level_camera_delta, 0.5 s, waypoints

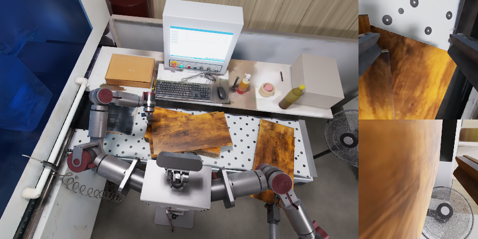R 645 1316 160, 31 31 90, 11 -95 29, 71. L -198 1235 673, -13 91 38, -11 -40 91, 66. Camera 1379, 2 89 46, 100 -2 0

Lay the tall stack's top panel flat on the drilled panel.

R501533500488499504512 L566501534500511500502
